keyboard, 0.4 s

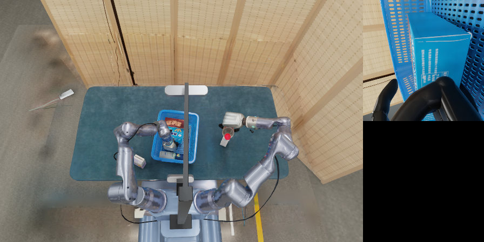R 285 1103 555, -6 95 -31, -96 3 29, 55, tips -36 86 118, -50 133 130, -45 78 79, -57 79 65, -69 78 49. L -43 1290 599, -11 39 91, -8 91 -40, 80, tips 19 79 132, 33 146 137, 36 77 86, 48 79 70, 62 79 57. Camera 1372, 2 88 48, 100 -2 0

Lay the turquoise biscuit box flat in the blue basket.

R> x46 L> a2 f8 s15 k9 j1 z6
